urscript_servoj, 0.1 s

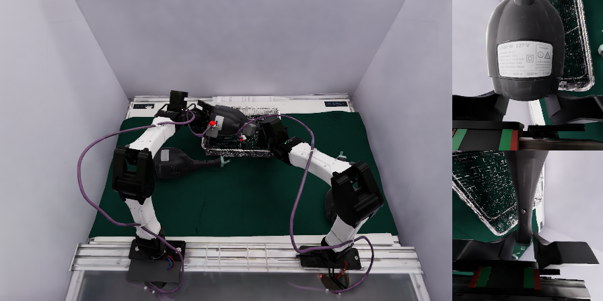R joints 33 100 68 -10 21 -60, 437 -133 143, 78 7 -62, 62 -16 77, 40. L joints -10 108 85 -23 39 98, 493 139 172, 42 -72 -55, -63 21 -75, 73. Camera -172 13 964, 54 6 -84, 5 -100 -4
servoj([0.5725, 1.7368, 1.1927, -0.1754, 0.3707, -1.0386]) # right
rq_move(138) # right
servoj([-0.1659, 1.8834, 1.4868, -0.4065, 0.6887, 1.7022]) # left
rq_move(39) # left

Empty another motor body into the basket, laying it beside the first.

servoj([0.5740, 1.8356, 1.2431, 0.1847, 0.4585, -1.2411]) # right
rq_move(255) # right
servoj([-0.1186, 1.8544, 1.4204, -0.0656, 0.7703, 1.7061]) # left
rq_move(160) # left
